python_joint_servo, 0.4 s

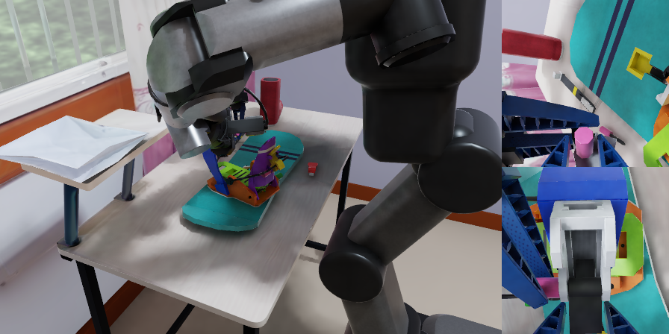R joints -64 -34 50 -55 -92 87 -134, 380 -76 128, -32 40 -86, 88 -21 -43, 28. L joints -69 49 -96 -86 5 -25 108, 367 -39 151, 4 -89 -46, -32 42 -85, 20. Camera -64 816 601, 35 -79 -50, -91 -41 0
right.servo_j([-1.126, -0.592, 0.876, -0.952, -1.611, 1.525, -2.347])
right.gripper.move(0.028)
left.servo_j([-1.198, 0.862, -1.676, -1.506, 0.087, -0.437, 1.892])
left.gripper.move(0.020)

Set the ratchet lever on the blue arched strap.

right.servo_j([-1.074, -0.743, 0.885, -1.279, -1.566, 1.523, -2.229])
right.gripper.move(0.033)
left.servo_j([-1.290, 1.048, -1.723, -1.624, 0.063, -0.507, 1.842])
left.gripper.move(0.019)
